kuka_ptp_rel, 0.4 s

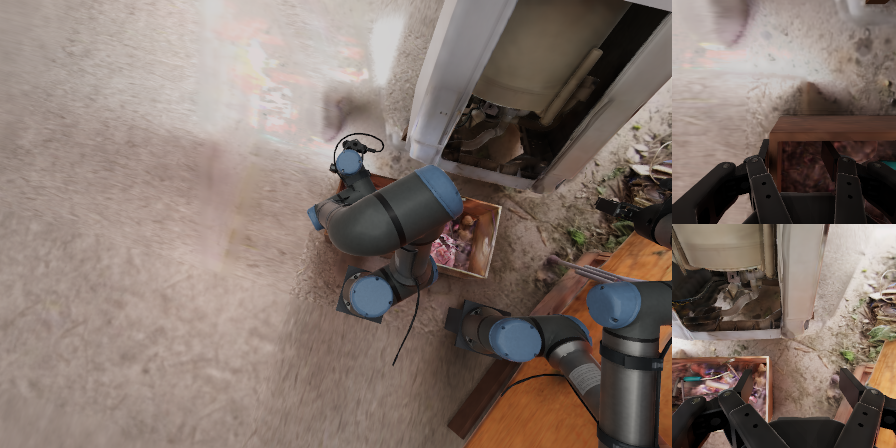R joints -72 -53 -113 -77 81 14, 370 -271 672, 48 -1 -87, 2 -100 2, 87. L joints -45 -109 -140 -11 82 42, 413 382 209, 20 1 -98, 3 -100 0, 54. Camera 10 325 1456, 16 4 -99, 28 -96 1

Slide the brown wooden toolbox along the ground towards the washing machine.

R: GRIP(87.3)
L: PTP_REL {A1 -1.36, A2 1.76, A3 -1.59, A4 0.08, A5 0.21, A6 -1.38}
L: GRIP(54.3)
